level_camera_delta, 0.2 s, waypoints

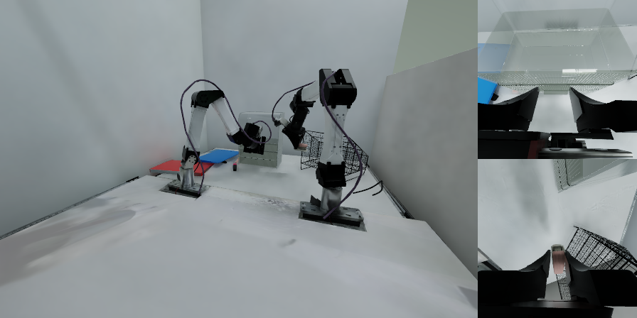R 299 226 993, -16 92 37, 53 -24 82, 28. L 106 297 1127, 36 31 88, 92 2 -38, 66. Camera 399, 0 29 96, 100 0 0

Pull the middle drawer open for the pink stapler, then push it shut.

R500500500500501500472 L484496462501501498488
